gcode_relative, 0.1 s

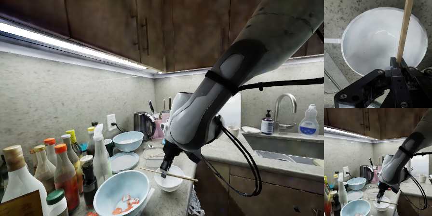R 595 161 231, 25 15 -96, -53 85 0, 6. Camera 261 405 571, 79 -59 -15, -60 -80 -5

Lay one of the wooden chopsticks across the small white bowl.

G91 G1 X-0.4 Y0.0 Z-2.3 A-0.1 B0.1 C0.2 S0.2
